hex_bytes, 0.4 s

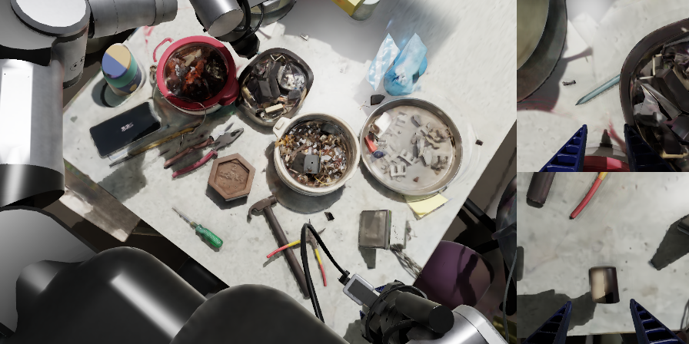R 235 823 -117, -14 98 10, 61 1 79, 55. L -26 807 463, 24 94 24, 54 7 -84, 37. Camera 889, 0 98 19, 100 0 0

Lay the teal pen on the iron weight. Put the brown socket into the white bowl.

8008008008008008007598477778B57DC8568E0A21
